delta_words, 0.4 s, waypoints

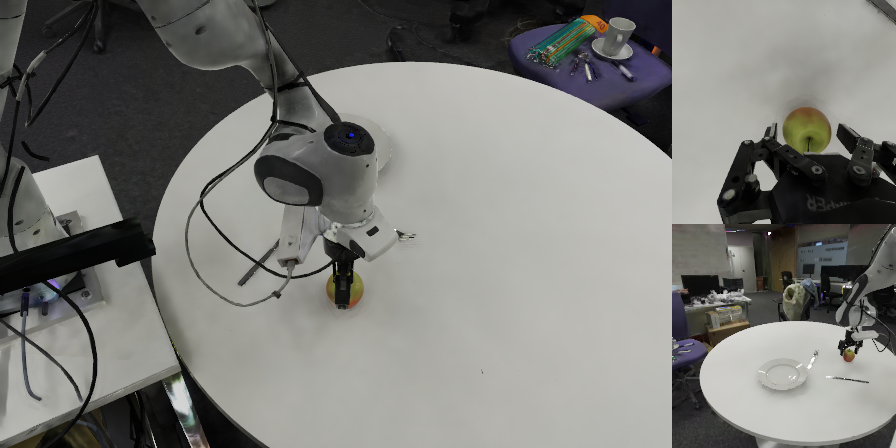R 16 813 603, -1 100 0, 5 0 100, 87. Camera 852, 0 73 68, 100 0 0

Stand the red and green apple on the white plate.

R right 2 down 8 tipaway 0 close 5
